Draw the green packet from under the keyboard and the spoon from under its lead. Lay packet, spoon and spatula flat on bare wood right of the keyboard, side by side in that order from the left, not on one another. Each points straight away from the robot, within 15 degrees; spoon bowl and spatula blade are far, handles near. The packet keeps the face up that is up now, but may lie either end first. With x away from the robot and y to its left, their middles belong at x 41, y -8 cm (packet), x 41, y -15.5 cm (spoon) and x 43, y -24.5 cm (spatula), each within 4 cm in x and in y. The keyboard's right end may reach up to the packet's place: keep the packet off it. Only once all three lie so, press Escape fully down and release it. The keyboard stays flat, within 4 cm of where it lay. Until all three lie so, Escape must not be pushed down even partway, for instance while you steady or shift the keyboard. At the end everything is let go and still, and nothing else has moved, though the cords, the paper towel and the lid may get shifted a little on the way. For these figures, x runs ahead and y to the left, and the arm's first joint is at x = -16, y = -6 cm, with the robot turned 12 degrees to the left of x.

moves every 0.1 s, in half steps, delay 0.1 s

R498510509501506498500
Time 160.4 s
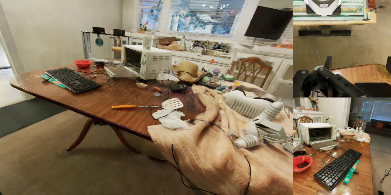C527 R369475354472594480415485551088e336408262

R496518520501510498500
R490542546504526495493
R482562568505538494493
R477588593505554491487
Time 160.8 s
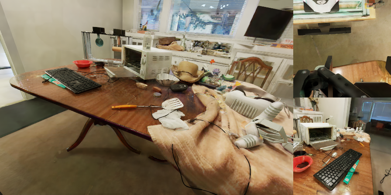C527 R369478358472594483418486556083e336408263

R474604606505564488493
R473614616503570487486
R473618619502574486492
R475618620500574487486
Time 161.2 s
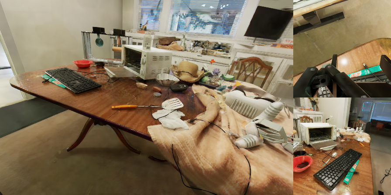C527 R365493374475597494437489577069e335406269

R476618621499576486493
R478618623497576487486
R475618626496576489493
R476620628495576491486
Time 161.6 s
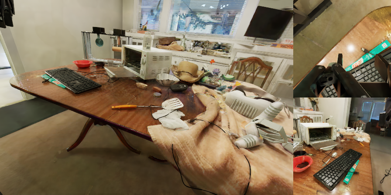C527 R361510391484599503469492595053e337402283

R473620632495576491493
R476618637492576491486
R476614637491574492492
R481584610493554499492
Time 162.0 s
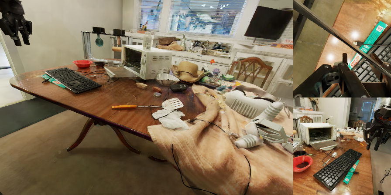C527 R358528407496600505506495600040e345401303

R481580607493552502491
R482580608494554500495
R483576604494552498492
R479574597493546499500
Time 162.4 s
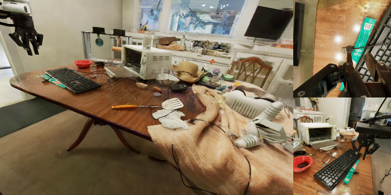C527 R356540421500600503532497595029e359405323

R483560577494536500495
R488546558494528500500
R496526539496518499500
R501510524497510497500
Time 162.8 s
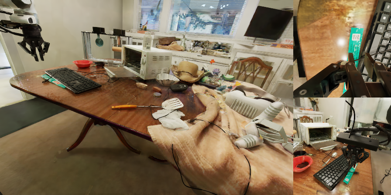C527 R353549430499600501548499588023e366412336

R503498513495504496500
R505494507497502495500
R505494504497502495500
R506496502495502496500
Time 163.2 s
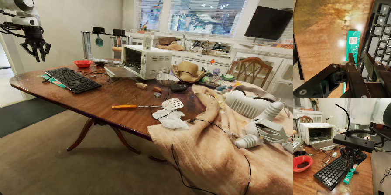C527 R353550432499600501550499587023e367414338

R504496501
R503498503
hold
hold
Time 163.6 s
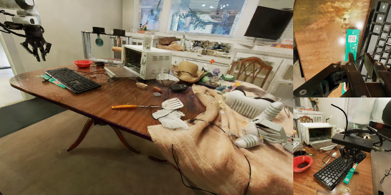C527 R353549433500600500551500586023e367414338

hold
hold
hold
hold
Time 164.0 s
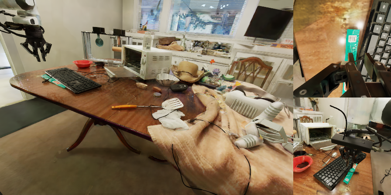C527 R353550433500600499551501586023e367414339

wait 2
R498514499
R496530499501502498500
R491558498
R487580500502504501500
R485580503503504503500
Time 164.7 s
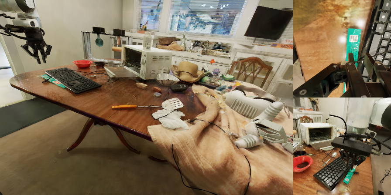C527 R353554432502600498551501586023e367416341

R488578505505504504500
R491566508505504504500
R491554511505502504500
R493532512
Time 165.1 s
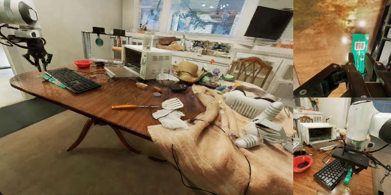C527 R352565431501600497553501585023e369421347

R493526512
R495522512
R495522512
R495520509
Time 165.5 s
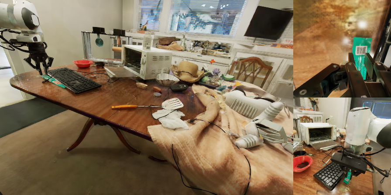C527 R352569431501600497553502585023e369423350

R494520510
R494520508
R495520509
R494518508
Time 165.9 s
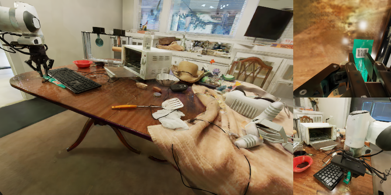C527 R352572431501600497553502585023e369425351

R495512509
R494508508
R494504508
R494502508
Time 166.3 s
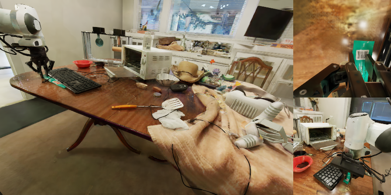C527 R352574431501600497553502585023e369426352

R494502508
R493502505
R496502502
hold
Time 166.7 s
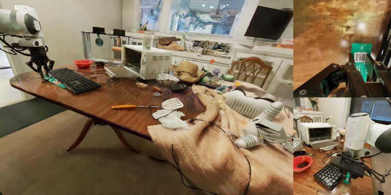C527 R352574433500600499553501585023e369426352

hold
R498502496
R500502494
R500502494
R500502494
R500500494
R500500494
R500500494
R500500494
R500498494
R500498494500500500476
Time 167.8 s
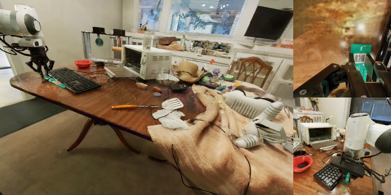C527 R351574433500600500553500585023e369426352

R500498494500500500476
R500500494498500499478
R501500496498500499487
R501500496498500499487
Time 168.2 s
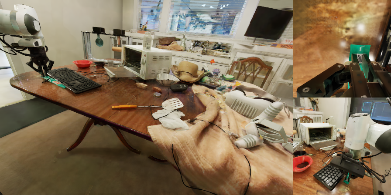C527 R351574433500600500553500585013e369426352

R501500496498500499487
R501500496
R501500496
R501500496
R501500496
R509498486500506500490
R517496480500512500490
R523496472500518500490
R528494466499520502490
R524494471499516502490
R518494479499510502490
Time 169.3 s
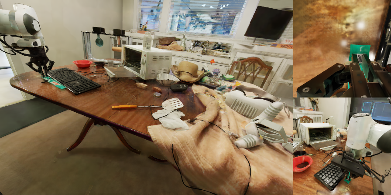C527 R353574431501600500558499581013e369425351

R513494488500506503490
R509494492
R507494495
R507494495
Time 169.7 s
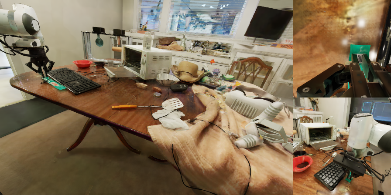C527 R354574429501600500560499580013e369424350

R507494498
R506494500
R503494503
R499494504
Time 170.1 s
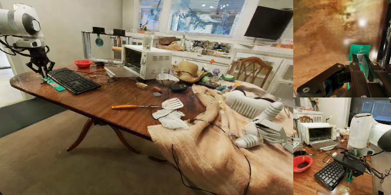C527 R355574428500600500562500579013e369424350

R495494506
R494494508
R494494508
R495496506
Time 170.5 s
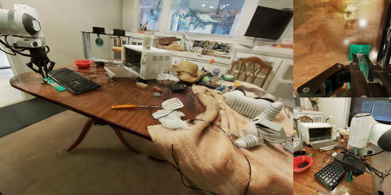C527 R355574428500600500561500579013e370424350

R498496506
R500496506
R502498504
hold
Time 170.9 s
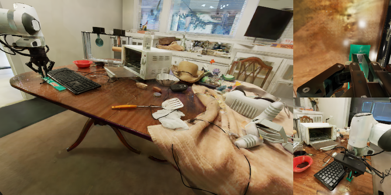C527 R355573428499600501561500579013e370424350

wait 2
R491500511502502504490
R480500517506504508490
R458500538506504508490
R439502554503502505490
R421506567
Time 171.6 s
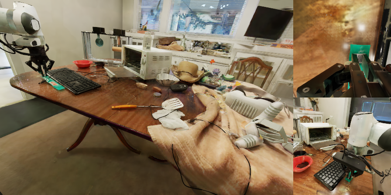C527 R352572431497600503562499579013e369424350

R409514577
R406520578
R407524579494504500490
R413526581496506499490
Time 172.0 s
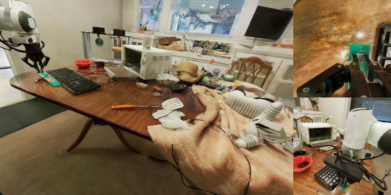C527 R339570441495600506560499580013e365427354

R419528581494506498490e440562556
R421528582494506498490e432566556
R421528582495504496490
R418528582495502496490
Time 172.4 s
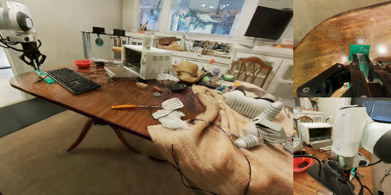C527 R326570451494600506562499579013e358432359

R419528584495502496490
R426530579494504495490
R431532576494506495490e433586543
R447532563494506495490e436576535
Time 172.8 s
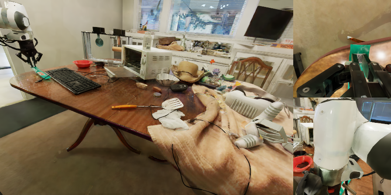C527 R314569461493600505561500580013e351439364

R460532550497504495490
R477530533497502495490
R493528520497502495490
R504526511495502496490
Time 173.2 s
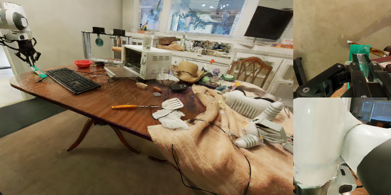C527 R307570468494600505562500579013e345445367

R505526507495502496490
R503526505495502496490
R503526503495500496490
R500524503
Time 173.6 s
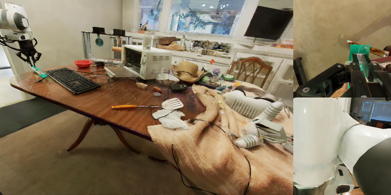C527 R308571468494600505562500578013e345446368

R497518503
R497512503
hold
R500496500
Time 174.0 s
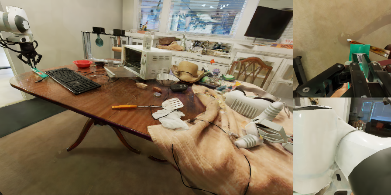C527 R307574469495600503562500578012e344449369

R501492498
R503494497
R503494497
R503494497
R503494497
R503494497
R503494497
R503494497
R500480494
R499464492
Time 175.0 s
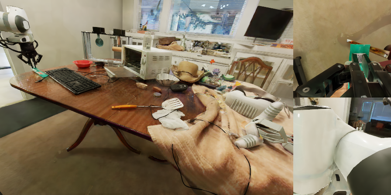C527 R307573469495600504562500578012e344449369

R500436484
R501414477498498499490
R519420459498490499490e506422458
R539434444497484500490e517416454
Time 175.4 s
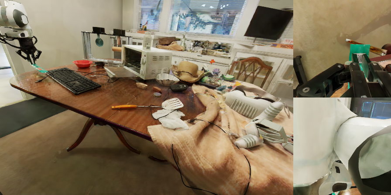C527 R307565470496600504562499579012e344445367

R581462419497472500490
R616486399498462499490
R646498382500452500490
R659500373502446501490
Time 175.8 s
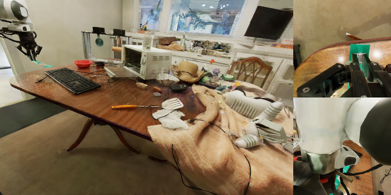C527 R318559462496600501550501586012e348435361

R661498364503442503490
R657494363503440503490
R653490362504440501490
R649490364506440502490
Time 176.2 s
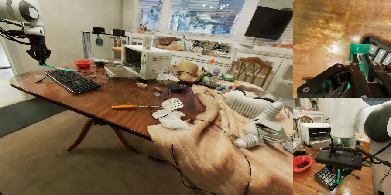C527 R345560445495600499525503597012e360424352

R646490367507438501490
R645490368507438501490e534442413
R644490373507438501490
R644488375506438500490
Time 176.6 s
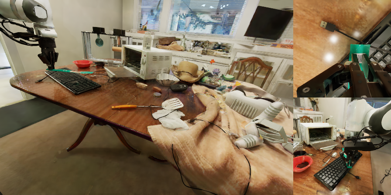C527 R370560427495600497495503600012e369417341

R647488381507438498490
R650490383507440498490
R650492383507440498490
R652494385507438498490
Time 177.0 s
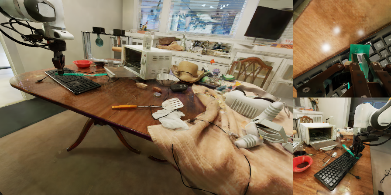C527 R394560409495600496465502594012e374412332

R649494388507438498490
R648494392507440498490
R635496405507444498490
R622498417507448498490
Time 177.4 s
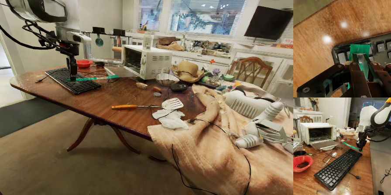C527 R418560391495600495440501580012e380410325

R594518438505458497490
R571538455505466497490
R542560481504476495490
R524580497504482495490
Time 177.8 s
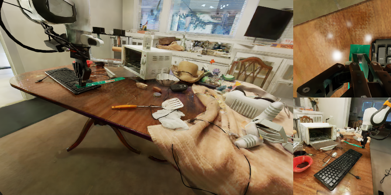C527 R433561379495600495426500567012e385411321

R512580507504488495490
R510572513505490497490
R510548516504492495490
R512528520504494495490e515520523
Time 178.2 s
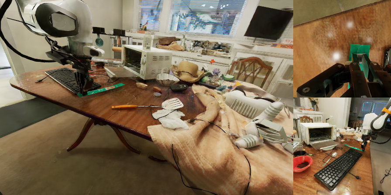C527 R434571377495600495423499564012e390415324

R512514520504494495490
R510508522504494495490
R507506519504496495490
R506508518505496497490
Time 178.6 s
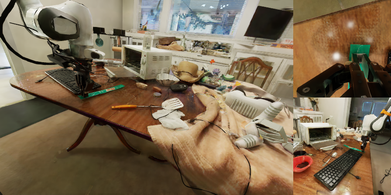C527 R435572378496600495423500563012e392416325

R504508514
R504508508
R502506504
R503504503
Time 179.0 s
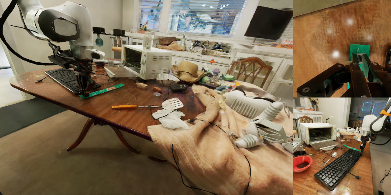C527 R435573379497600497422500562012e392417326

hold
hold
hold
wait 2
R498500499500500500515
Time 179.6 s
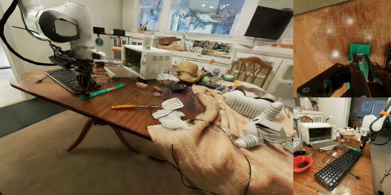C527 R435573380497600497422499562012e392417326

R498500499500500500515
R498500499500500500515
R498500499497500500508
hold
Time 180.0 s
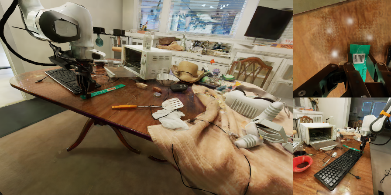C527 R435574380497600497422499562028e392417326

hold
hold
hold
hold
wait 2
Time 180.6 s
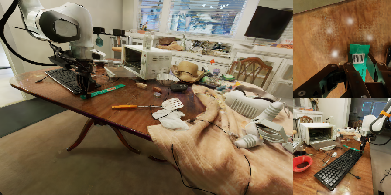C527 R435574380497600497421500562028e392417327

R500484497
R500470497
R500440503500504500500
R498408506501506498500
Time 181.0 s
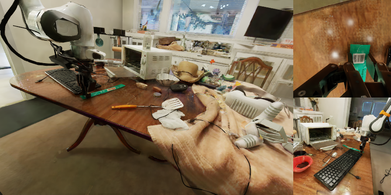C527 R436573380497600496421500562028e391417326

R491398524503516500500
R483398536503526500500
R476424563503544500506
R469450586504556498506
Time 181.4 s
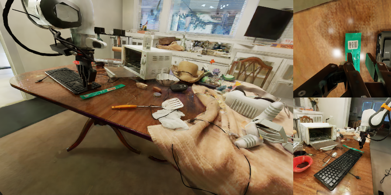C527 R436562384498600496426501568028e386413324

R464472608506566500510
R461486621504572501505
R467496626503576503508
R473502629503578503500
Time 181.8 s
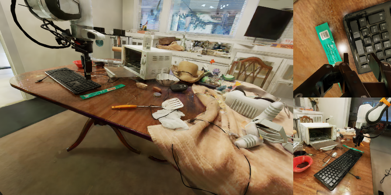C527 R431556399499600498451501587039e383413327

R479506631503578503508
R480506629502578501500
R482506631502578501508
R480506632502578501500
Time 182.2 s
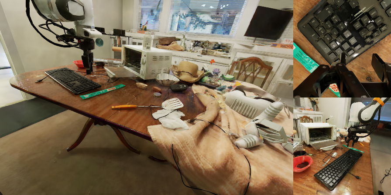C527 R427556418500600499487501599048e382418336

R480506632502578501508
R479506631502576501500
R482506618500568503506
R485506605502560504500
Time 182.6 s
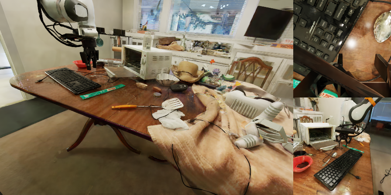C527 R423555436502600499525500597056e381424345

R491508582502546504500
R497508560502536504500
R500506537502524504500
R500504521500514506500
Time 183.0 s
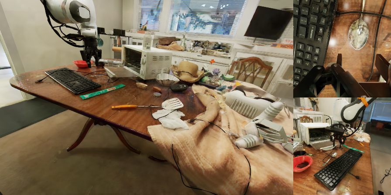C527 R421556447503600499546499589059e379430352

R500502513500508506500
R499502507502506507500
R496500507502504507500
R496502505502504507500
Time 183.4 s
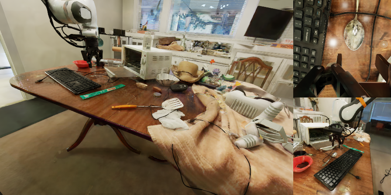C527 R422556448503600499549500587059e380432353

R496500505
hold
hold
hold
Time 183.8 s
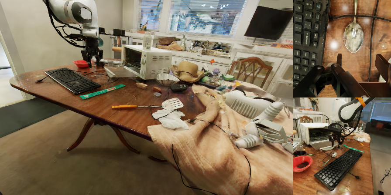C527 R421556449501600499551500586059e380432354

hold
hold
hold
hold
